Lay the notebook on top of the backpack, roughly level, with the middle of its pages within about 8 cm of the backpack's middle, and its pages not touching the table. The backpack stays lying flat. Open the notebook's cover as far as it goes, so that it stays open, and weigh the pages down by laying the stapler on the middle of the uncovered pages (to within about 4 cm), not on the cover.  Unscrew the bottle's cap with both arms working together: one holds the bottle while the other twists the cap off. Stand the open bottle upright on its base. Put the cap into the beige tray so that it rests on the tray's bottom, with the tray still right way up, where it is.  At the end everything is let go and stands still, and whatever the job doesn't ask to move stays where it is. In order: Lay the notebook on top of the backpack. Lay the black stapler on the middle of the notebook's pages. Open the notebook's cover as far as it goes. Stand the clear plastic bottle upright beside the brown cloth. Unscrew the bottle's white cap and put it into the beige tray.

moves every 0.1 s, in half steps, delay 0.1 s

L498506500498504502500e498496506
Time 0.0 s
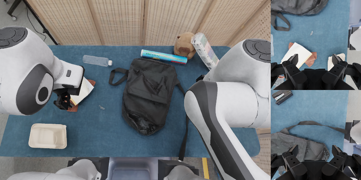C569 R561644294502600499497499400085e554556177 L437642302499600499490499400085e429556186

L492520504493516510500e497488524
L482544509487532519500e495476554
L477562515479546527500e497468584
L471574522474558533500e500466604
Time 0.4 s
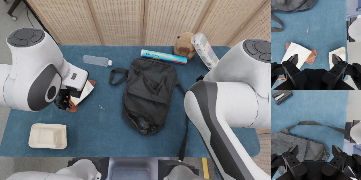C569 R561644294502600499497499400085e554556177 L434650303486599491470487406085e429554195

L469582526468570538500e505470620
L474590531464578538500e515478633
L476594533460584538500e526490637
L480592535456588536500e535502636
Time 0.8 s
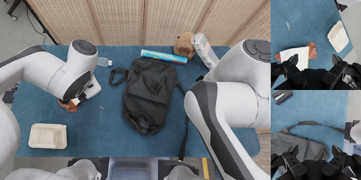C569 R561644294502600499497499400085e554556177 L428668308451586485432452444085e432550220

L488592537454588535500e545514632
L496592536454584533500e553524623
L502588532456578530500e556532609
L507580526457570526500e555536591
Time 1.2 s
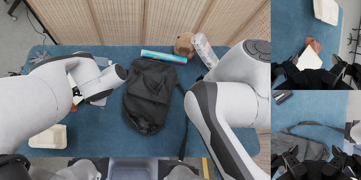C569 R561644294502600499497499400085e554556177 L427688314426567497433427513085e441553244

L509566520465558522500e548534567
L507550516475542515500e535528548
L503528510486524509500e520518527
L502510506494508502500e507506510
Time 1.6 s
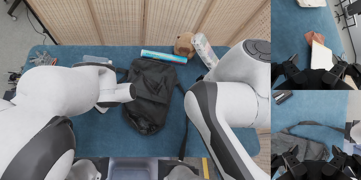C569 R561644294502600499497499400085e554556177 L429699316419558510453425547085e449559256

hold
hold
hold
hold
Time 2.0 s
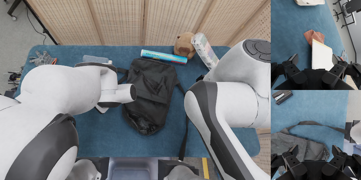C569 R561644294502600499497499400085e554556177 L429699317419558510453426547085e450559257

hold
L488508507500500500460
L479518511500500500460
L471524518500500500460
L475526519500500500467
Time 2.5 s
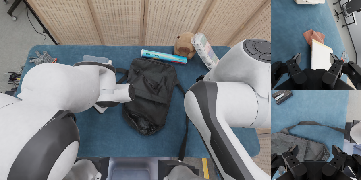C569 R561644294502600499497499400085e554556177 L425701318419558510452426548064e450561259

L481520517502502500476
L483516513502502500485
L483514511500500500494
L490508509
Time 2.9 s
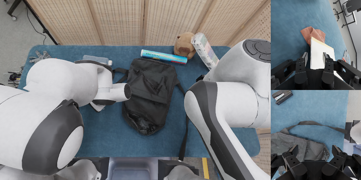C569 R561644294502600499497499400085e554556177 L422705320419558510452426548039e450563263

L494508508
L492508506
L488510507
L488510509
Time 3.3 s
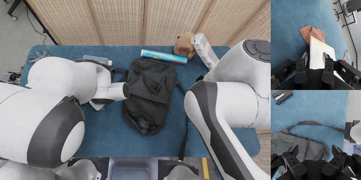C569 R561644294502600499497499400085e554556177 L420706322419558510452426548039e450564264

L490510509
L494506506
L496504504
L498502504
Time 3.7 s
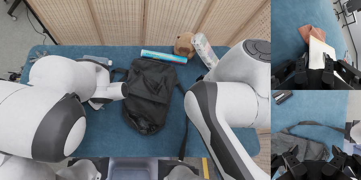C569 R561644294502600499497499400085e554556177 L419707322419558510452426548039e450565265

L498502504
L498502504
hold
hold
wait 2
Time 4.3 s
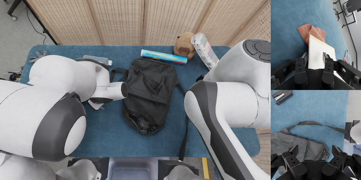C569 R561644294502600499497499400085e554556178 L419707323419558510453426548039e449565266

hold
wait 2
R519510517500510500487 L500498500500500500460
R540522532500520500487 L500498500500500500460
R553530545500522500490 L500496498500500500463
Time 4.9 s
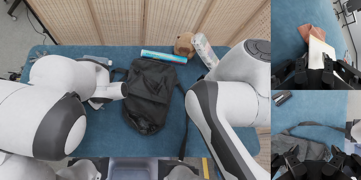C569 R564646297502600499489499401073e554555181 L419707323419558510452426548027e449565266

R549528545500522500500 L500496496500500502473
R544522542502522500500 L502492496500500500481
R548522539500522498500 L508498494498500498489
R550526541500522498500 L508472492508500506492
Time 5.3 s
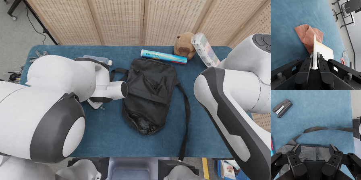C569 R574652305501600499472499404072e554551194 L418705324418557511454425547007e449563264

R546526544500522500500 L508446494517500515493
R546524544500524500500 L506426492523502523493
R546524542500524500500 L504426496523500525493
R544524544500522500500 L504430496523500525493
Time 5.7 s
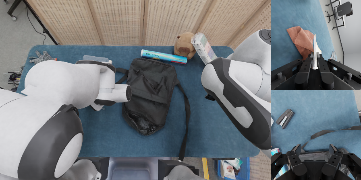C569 R584657314501600498456499410072e557549207 L419692323412543519465413534007e451561259

R546526542502522500500 L512432495525500527493
R548526541502522500500 L534440492519512519493
R546526542500522500500 L545450490511522511493
R544526544500522500500 L555466485504530504493
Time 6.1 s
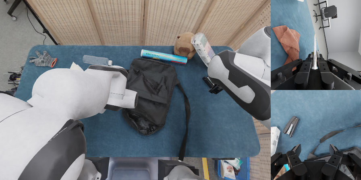C569 R594663321501600499441500419072e560549219 L425681323409528531479405524007e453559253

R545524546500522500500 L557474485502530502493
R546524542500524500500 L567486486500532500493
R546524542500524500500 L567488486502530500493
R546526544502522500500 L563488487502530500493
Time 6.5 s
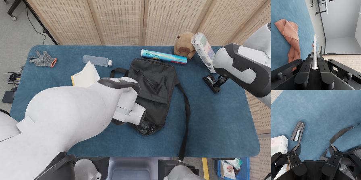C569 R604668330501600499428500431072e564552231 L439678321419527551486405528007e452555245

R546526544500522502500 L563488487500530500493
R546526542500522502500 L565488486500530500493
R546526544500522500500 L565486486500530502493
R540534538500524500500 L565488486500530502493
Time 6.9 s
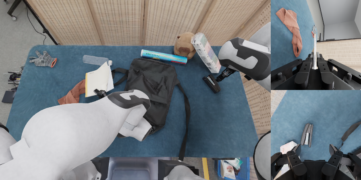C569 R614674338500600499417500444072e569556242 L453676318432527568492405530007e452553239

R534544534500524500500 L565488486502530500493
R525556525500512500500 L563486489502528500493
R519560519 L563486489500530500493
R507564510 L565488488500530500493
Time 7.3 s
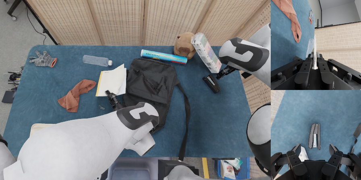C569 R619685343500600499412500453072e573561252 L468674316449527581499405531007e451552234

R502564506 L565488486500530500493
R500566504 L565488486502530502493
R500566504 L565488488502530500493
R500538502 L563488489502530500493
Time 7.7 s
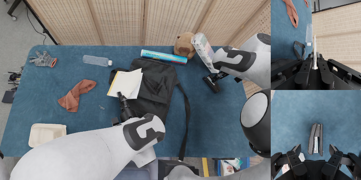C569 R619699343500600499412500453072e575566258 L483673314468527591506405530007e450551230

R498510504 L563488489500530500493
R498490504 L565490486500530500493
R498494500 L565492488500532500493
L558510491496528504493
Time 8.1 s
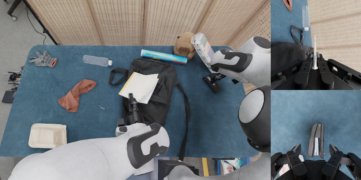C569 R619699343500600499412500453072e575567260 L497672311490528596513405529007e449551229

L546526491490524507493
L528546496481512511493
L516554501475502515493
L504552504477498515493
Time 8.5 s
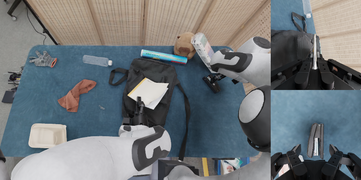C569 R619700343500600499412500453072e576567260 L503680309498540592524411539007e451552231

L504544502483500511493
L498536498486500509493
L498518500492498504493
L500514502494498504493
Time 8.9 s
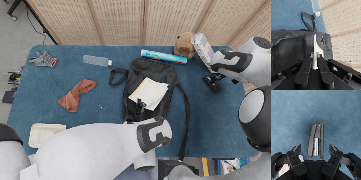C569 R619700343500600499412500453072e576567260 L504688310495549587529417548007e455554236

L500516500492500506493
L498520500492500504493
L500514502494500504493
L500514500494500504493
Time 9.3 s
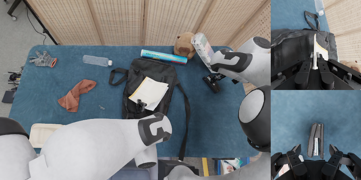C569 R619700343500600499412500453072e576567260 L504691310494552585532420551007e456554238

L500516498494498504493
L500516500494498504493
L500512500
L500506500
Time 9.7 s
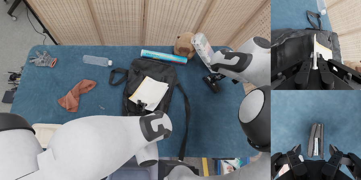C569 R619700343500600499412500453072e576567260 L504694309492555583533423554007e458555239

hold
hold
hold
R498520500 L498500498498500500535
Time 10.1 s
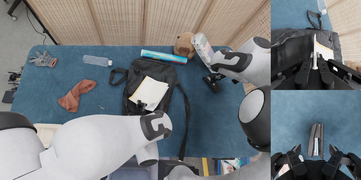C569 R619700343500600499412500453072e576568260 L504694309492555583533423554007e458555240

R496542500500502500500 L498500496498500500535
R498550502 L496500496498500500533
R500540502 L496496498500500500525
R500526502 L489488483498502502516
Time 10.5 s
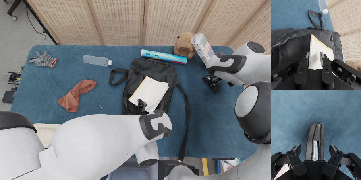C569 R619708343500600499411500453072e577571264 L503695309492556582533424556034e457555239

R500526500 L482480469496504502508
R500520500 L496468462492508500500
R500506502 L514462465486512499500
R500494502 L537460476482514497500
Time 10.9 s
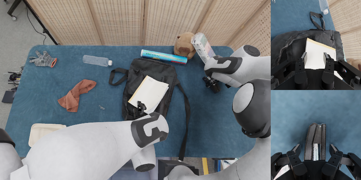C569 R619712344500600499411500454072e578573266 L504690302496562579537428559042e451552233

R500496500 L543460482480514497500
L551470487480514499500
L558476491482514499500
L560488503488510505500
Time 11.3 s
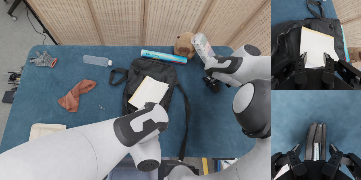C569 R619712344500600499411500454072e578573266 L515683299506572569542436564042e446550229

L561498511492508508500
L565508514495508510500
L563510515497508510500
L533504510498504506500
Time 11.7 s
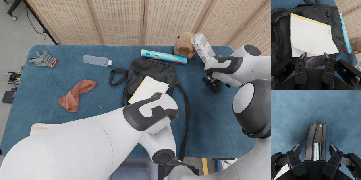C569 R619712344500600499411500454072e578573266 L528684302505576565550442564042e451552234

L531502508498502506500
L530502506498504506500
L543504510498504506500
L524504507
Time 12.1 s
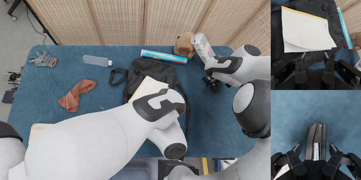C569 R619712344500600499411500454072e578573266 L535684304505577563554445563042e455554237

L514502503498502504500
L514498503
L520500505498502502500
L516504503
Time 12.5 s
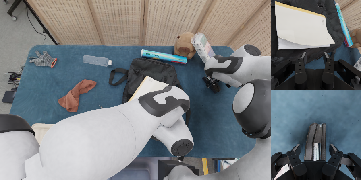C569 R619712344500600499411500454072e578573266 L538685305504578562556446563042e458555239

L512504501500502504500
L514500501
L514500501500502504500
L512500501
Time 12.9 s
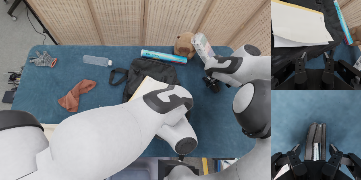C569 R619712344500600499411500454072e578573266 L541685306504578562558448562042e460556241

L504500502
hold
hold
hold
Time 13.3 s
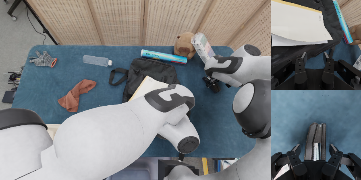C569 R619712344500600499411500454072e578573266 L542685306504578562559448562042e461557241

hold
hold
hold
hold
R500500500500500500460 L501526510498500500460
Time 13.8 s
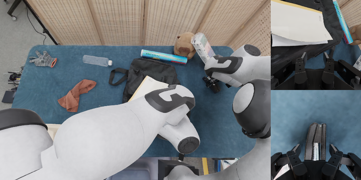C569 R619712344500600499411500454072e578573266 L542685306503578562559448562042e462558242

R500500500500500500460 L503552522498500500460
R500500500500500500460 L500564534500502500461
R500502500500500500460 L498554536500502498470
R500502500500500500460 L488520531500502498479
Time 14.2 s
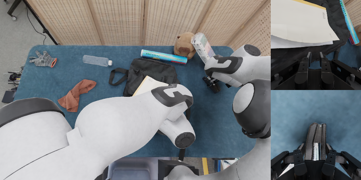C569 R619712344500600499411500454043e578573266 L541696311503579561559449563012e466561247

R500504498500500500460 L481506527500502498488
R500476500502500500460 L475498525
R500448500500500500460 L475496521
R500424500500500500460 L477482519498496496500
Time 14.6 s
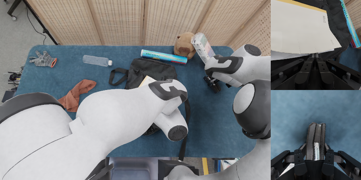C569 R619708344500600500411500454042e577571263 L537697316504579561559449562001e465561249

R500424498 L479470517498492494500
R496436498 L481460513496486492499
R490440497 L482458509494482492499
R474442493500504500490 L481456511491476488499
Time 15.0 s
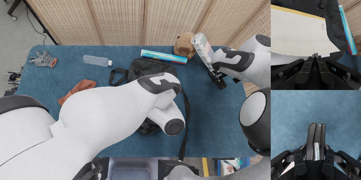C569 R618693344500600500411500453042e574564256 L533690319502580560549447569001e460558247

R463448490500506500490 L479454513489472485499
R451470485500508498490 L473456514489470483499
R445482487500510498490 L473460512489470483499
R439492485500512498490 L471468512489470485499
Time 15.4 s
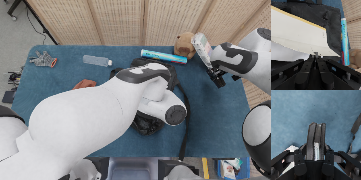C569 R608686341499600499409499459042e569559250 L528680323499584554525448582001e454555243

R439494487500512498490 L469470514489470485499
R439496485500512498490 L467474518489470483499
R437496485500510498490 L467476516489472483499
R437498485502510498490 L467480516489472483499
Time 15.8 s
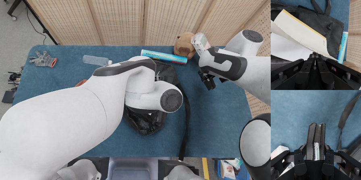C569 R595685338500600499406499467042e565557245 L521675326498588547499453588001e449553239

R437498487502512500490 L467480518489470485499
R439498487500512500490 L465482520489470483499
R439496487500510500490 L461486522489470483499
R437496487500510498490 L459490522489470483499
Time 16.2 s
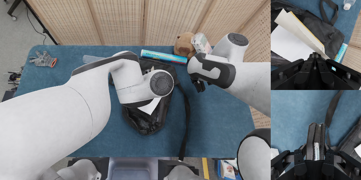C569 R581686335499600499403499475042e562555241 L514671330499592539473462588001e446552238

R435496486502512498490 L461492524489470483499
R437498485502512498490 L463494524489470483499
R439498487502510498490 L463496526491470482499
R439498487500510498490 L463498526491470484499
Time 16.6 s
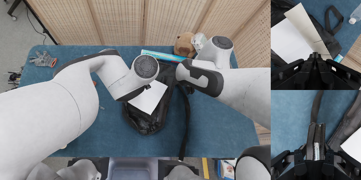C569 R568685332500600499401500483042e559553238 L506670335502595532448474581001e444551238

R437496487500512500490 L465502526491472482499
R437496487500512500490 L465504528489470483499
R439496485502510500490 L464506530489470483499
R443498489502510500490 L467508528491474484499
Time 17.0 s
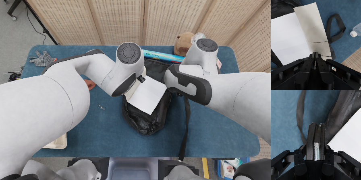C569 R554685329500600499400499491042e556552235 L498671341507596526428487568001e442552239

R451498491500508500490 L473506523493478486499
R462498494500506498490 L479506519495482490499
R480496497 L491502513498490494499
R484496497502504500490 L493502510498492496499
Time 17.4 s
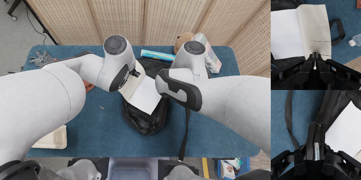C569 R546685327500600499400500495042e555552234 L493672344511597523419495559001e442552241

R486496497 L491502511498490494499
R480498497500504500490 L485504513498490494499
R480498499 L489504513498494496499
R486498499 L493502510498494496499
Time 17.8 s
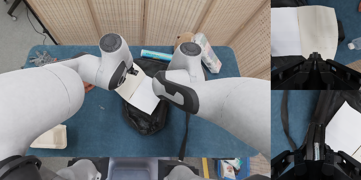C569 R542685326500600499400500498042e554552233 L491673345513597522415500553001e442552242

R488498501500502500490 L492502508498494496499
R486498499500504500490 L488502509498494496499
R486498499 L490502509500494498499
R492498500 L496502506
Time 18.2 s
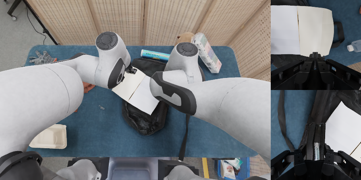C569 R540685326499600499400499500042e554552233 L489673347515597521413503549001e442553243

L500500506
L500500504
L498498504
hold
hold
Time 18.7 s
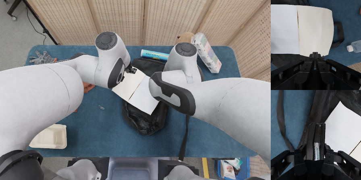C569 R540685326499600499400499500042e554552233 L490673347515597521413502549001e442553243

hold
hold
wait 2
L500502502498498500499e500500502
L498504504498494498499e502502506
